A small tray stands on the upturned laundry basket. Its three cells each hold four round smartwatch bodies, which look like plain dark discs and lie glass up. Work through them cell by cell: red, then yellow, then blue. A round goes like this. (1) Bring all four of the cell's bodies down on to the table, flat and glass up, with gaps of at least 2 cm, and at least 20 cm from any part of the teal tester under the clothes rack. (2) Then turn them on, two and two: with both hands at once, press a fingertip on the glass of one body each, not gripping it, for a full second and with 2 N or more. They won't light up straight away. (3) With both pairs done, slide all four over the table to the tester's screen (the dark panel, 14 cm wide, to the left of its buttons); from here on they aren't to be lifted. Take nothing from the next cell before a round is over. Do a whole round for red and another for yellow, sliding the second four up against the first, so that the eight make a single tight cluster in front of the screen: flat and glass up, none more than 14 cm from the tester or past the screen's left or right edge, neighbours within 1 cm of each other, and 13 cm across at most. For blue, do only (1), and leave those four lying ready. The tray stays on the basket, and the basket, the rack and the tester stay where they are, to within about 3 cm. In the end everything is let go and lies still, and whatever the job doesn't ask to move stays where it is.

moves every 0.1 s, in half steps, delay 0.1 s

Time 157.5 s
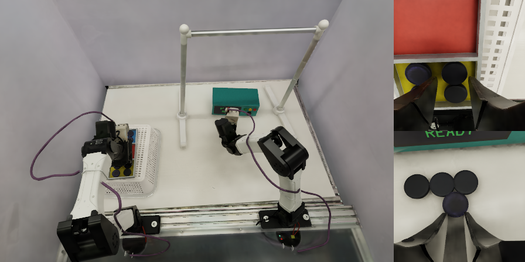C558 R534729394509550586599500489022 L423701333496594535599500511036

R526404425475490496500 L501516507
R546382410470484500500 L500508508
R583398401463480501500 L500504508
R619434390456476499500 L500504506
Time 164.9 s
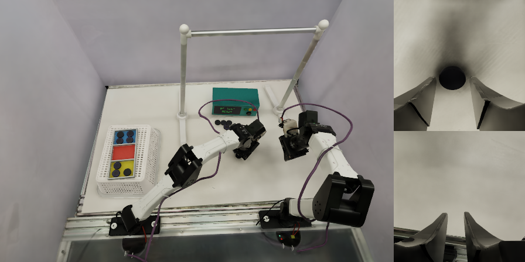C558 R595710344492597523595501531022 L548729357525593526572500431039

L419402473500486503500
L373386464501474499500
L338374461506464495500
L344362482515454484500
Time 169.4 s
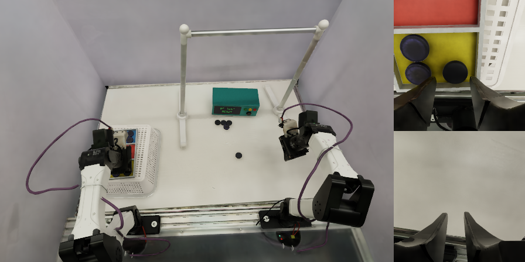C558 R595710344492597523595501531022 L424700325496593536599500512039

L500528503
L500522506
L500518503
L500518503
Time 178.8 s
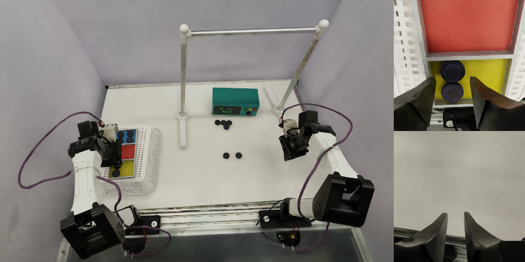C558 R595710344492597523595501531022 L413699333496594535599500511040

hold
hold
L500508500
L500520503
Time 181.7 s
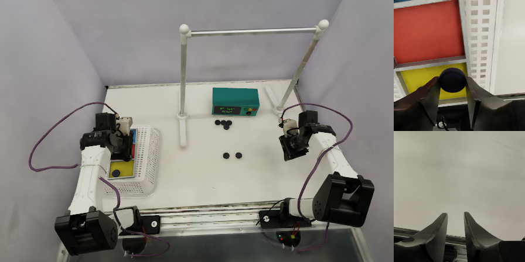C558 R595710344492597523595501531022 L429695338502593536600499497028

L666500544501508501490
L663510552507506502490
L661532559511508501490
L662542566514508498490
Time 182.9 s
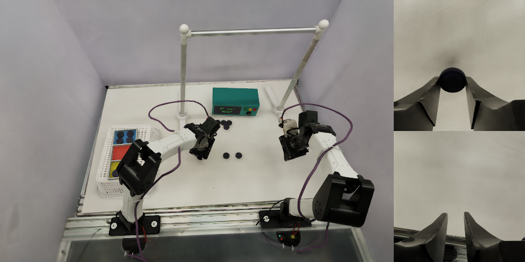C558 R595710344492597523595501531022 L503726352511596527592501460028

L535526533515496492490
L524514530515496492490
L517502525513496494490
L510498518511496498490
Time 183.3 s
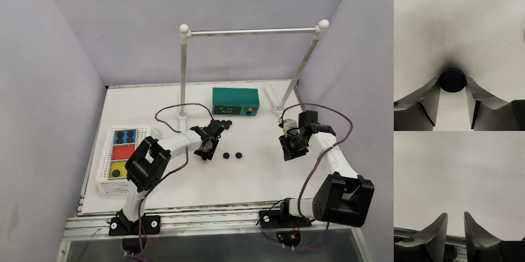C558 R595710344492597523595501531022 L506731355514595529592499460028

L506496513508496500490
L504496510507498502490
L504494507506498500490
L502494509506498500490
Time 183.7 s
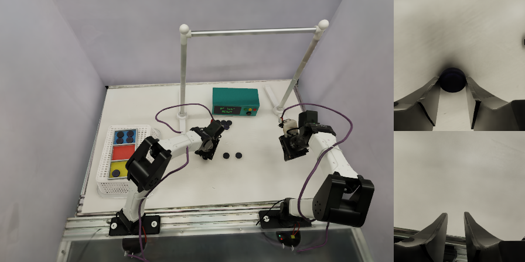C558 R595710344492597523595501531022 L507731356514594530592499461028

L504492507506498500490
L504492507
L503494506
L503494503
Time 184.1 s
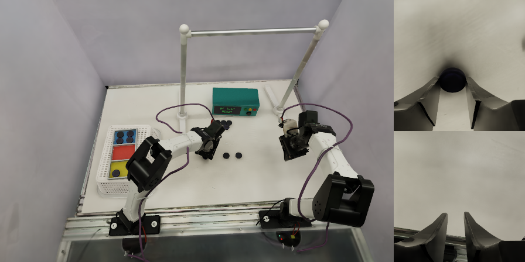C558 R595710344492597523595501531022 L507731356513594532592501461028

L503494503
L503494503
L503494503
L503494503
L503494503
L503496503
L503494503
L503494503
L503496503
L501496501
hold
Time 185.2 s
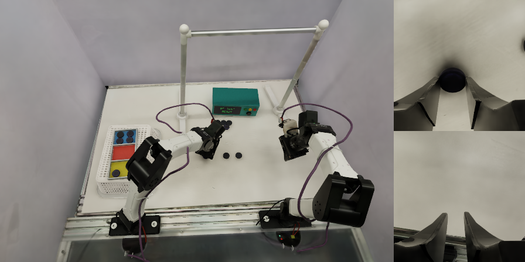C558 R595710344492597523595501531022 L507731357513594533592501462029

hold
L500498500500500500514
L500496500500500500511
L500480500500500500510
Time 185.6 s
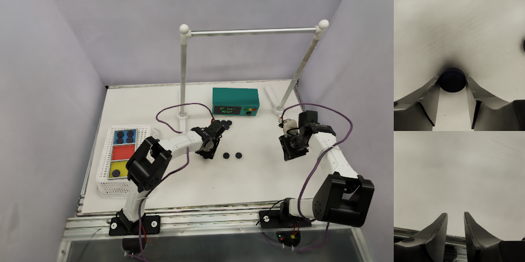C558 R595710344492597523595501531022 L507731357513594533592501462034

L499466499
L485434492500498500500
L468406486499494501500
L418388466499486501500
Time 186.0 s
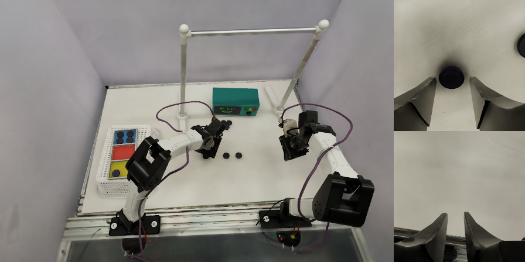C558 R595710344492597523595501531022 L507727357513593533592501462039

L379380456500478500500
L334394442499470501500
L307418432494466505500
L304440427490466509500
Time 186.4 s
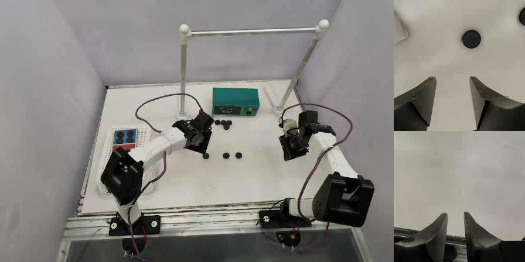C558 R595710344492597523595501531022 L493707353514591539595498470039

L310452421487468509500
L310462418487470509500
L309470414485472508500
L312488409484476509500
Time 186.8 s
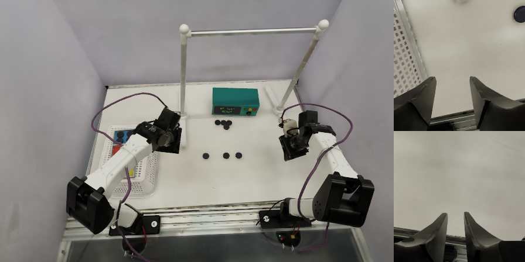C558 R595710344492597523595501531022 L461693345505590543600498493039

L315504406481480506500
L330524408480484505500
L344532412480488502500
L374536423482498500500
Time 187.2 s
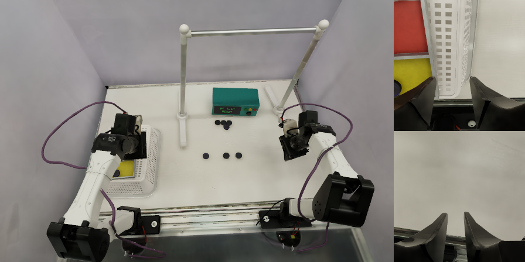C558 R595710344492597523595501531022 L435690336495590542599500511039

L396536433485506498500
L425540447487514495500
L444546456489518494500
L475548469492520494500
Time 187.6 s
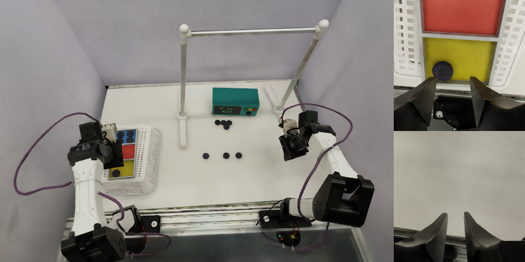C558 R595710344492597523595501531022 L414693327490592538598502519039

L494548481495518494500
L506538492497516494500
L509526498500510494500
L507518499500508494500
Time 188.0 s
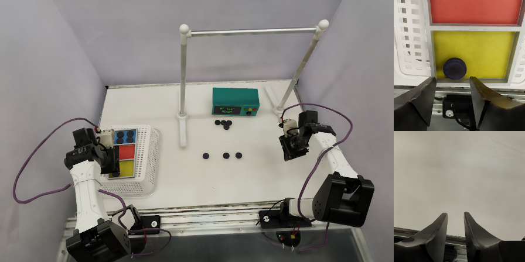C558 R595710344492597523595501531022 L412697325493593535599502514039

L507516499500506494500
L507518496499504493500
L507518496499504493500
L507516496497502494500
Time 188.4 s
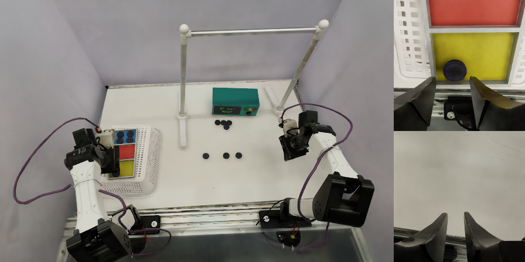C558 R595710344492597523595501531022 L412698325494593536599502513039

L506508497
L503504500
hold
hold
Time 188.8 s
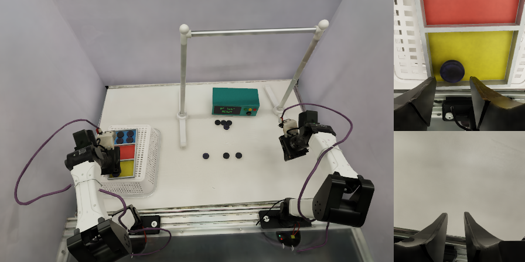C558 R595710344492597523595501531022 L413699325496593536599500512039

hold
L500512500
L500522500
L500528500
L499526501
L498516504
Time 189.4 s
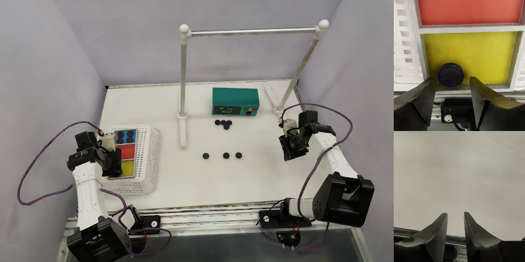C558 R595710344492597523595501531022 L413703324497594535599499511039

L497510506
L497504506
L497504503
L500504500
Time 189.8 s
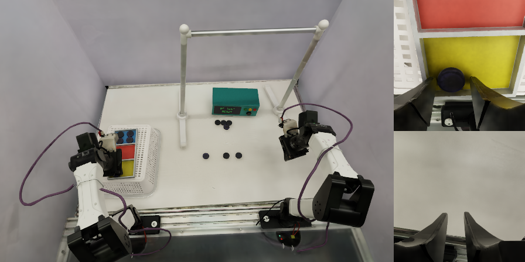C558 R595710344492597523595501531022 L413704325496593536599499511039

L500504500
L501504499
L500504497
L500504497
L500504497
L501504499
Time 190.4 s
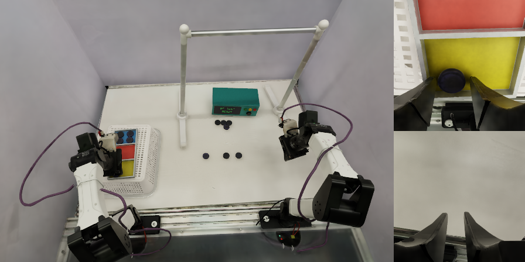C558 R595710344492597523595501531022 L413704325496593536599500511039

L501504499
L500504497500500500480
L500504497500500500480
L502504496499500499486
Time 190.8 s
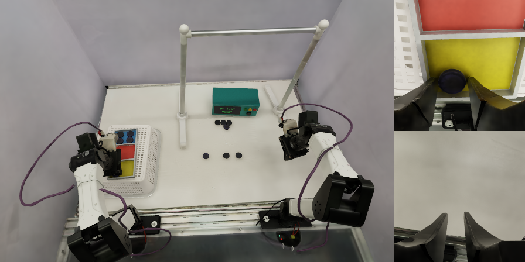C558 R595710344492597523595501531022 L413704325496593537599500511032

L502504496496500498492
L502504496496500498492
L502504496496500498492
L502490496
L502476496
L514446501
L527416506497504500490
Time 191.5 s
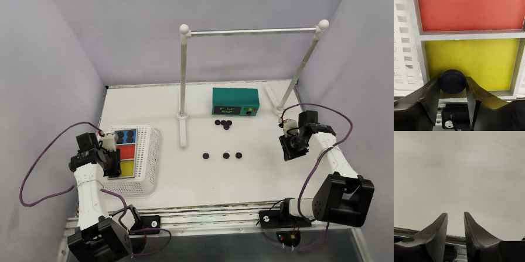C558 R595710344492597523595501531022 L413703325496593536599499511029

L576418528501510501490
L620436543503514503490
L655470549499514501490
L657480552499506501490
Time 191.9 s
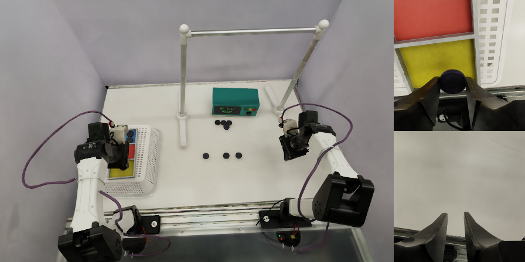C558 R595710344492597523595501531022 L430695330503594535600498495029

L650488564503500503490
L648494574508496503490
L645516582514498501490
L643532586517500498490
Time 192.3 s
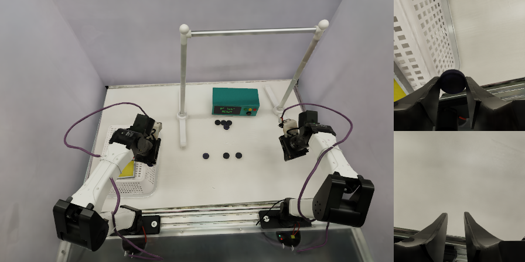C558 R595710344492597523595501531022 L452699335505596528599500485029

L641550588520502498490
L641556591521504497490
L637556592523506493490
L630552590525506491490
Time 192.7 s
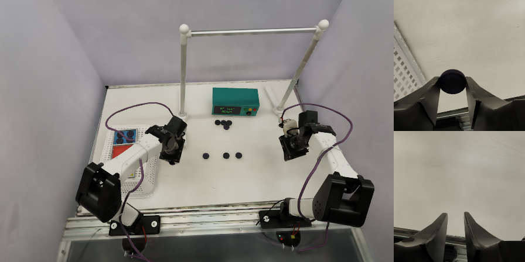C558 R595710344492597523595501531022 L472713342504597525598502478029

L612546582523504490490
L598542576523502490490
L572534562522500491490
L553530552520498493490
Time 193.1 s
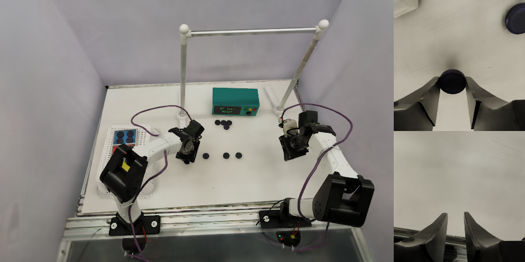C558 R595710344492597523595501531022 L486726348506596526596501473029

L537514544520496493490
L525508537519496494490
L519500526516496497490
L513496520513496499490
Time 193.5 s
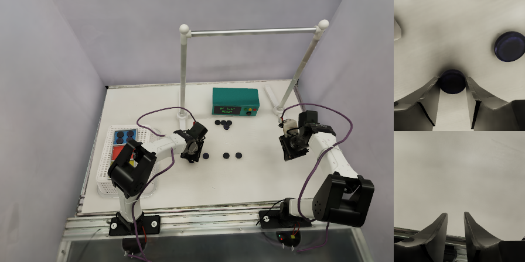C558 R595710344492597523595501531022 L490731352509595530596499473029

L510494518510496499490
L509494516508496500490
L508494512507496502490
L508494512507496502490
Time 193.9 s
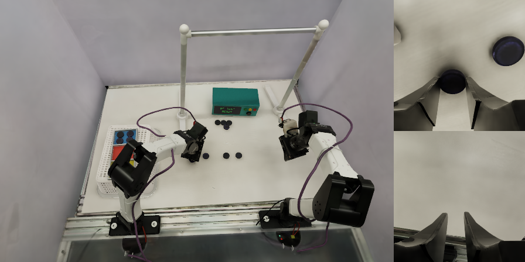C558 R595710344492597523595501531022 L490731353510594532596499473029

L507494510507498502490
L505494512
L507494510
L505494509
